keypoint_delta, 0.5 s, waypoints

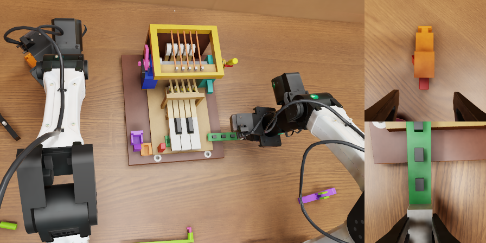R 369 799 217, -24 97 -2, -8 0 100, 22. L -149 782 344, -36 87 34, 67 -1 74, 54. Camera 860, 22 93 28, 97 -23 0

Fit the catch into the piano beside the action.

R493509502493498518495498474 L499500500503500503498500496
